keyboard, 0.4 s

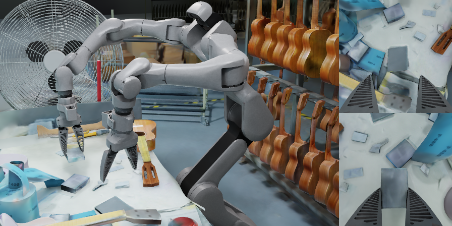R -419 756 1587, 9 98 -19, -91 1 -42, 66. L -174 666 1227, -11 99 13, 76 0 65, 118. Base. Camera 853, 0 34 94, 100 0 0

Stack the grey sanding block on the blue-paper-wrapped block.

R> d11 r6 s44 e16 x41
